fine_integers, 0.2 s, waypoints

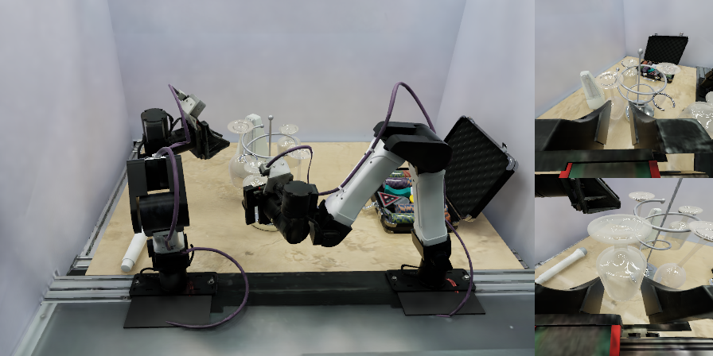R 125 106 171, 91 42 0, 42 -91 5, 67. L 274 200 257, 57 -82 5, -82 -57 -8, 35. Camera -726 118 761, 85 -3 -53, -3 -100 1
12528,10635,17122,-19856,-4925,-20161,6718,27370,19966,25697,15747,-9028,17312,3460

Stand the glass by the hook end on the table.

13271,13870,16552,-19846,-5426,-20327,5493,28882,20361,23391,14895,-9627,16808,3438
